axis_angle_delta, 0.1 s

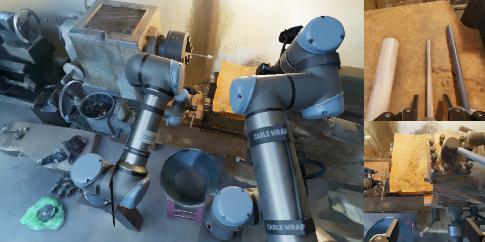R 370 -313 420, 47 -1 -88, 0 -100 2, 88. L 656 36 -205, 42 -4 -91, -10 -100 0, 36. Camera -215 -136 960, 55 13 -83, 24 -97 0

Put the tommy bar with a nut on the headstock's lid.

left position: 0.2 0.1 -0.3; rotation: 0.13 -0.80 0.58 0.1; gripper: 3.2
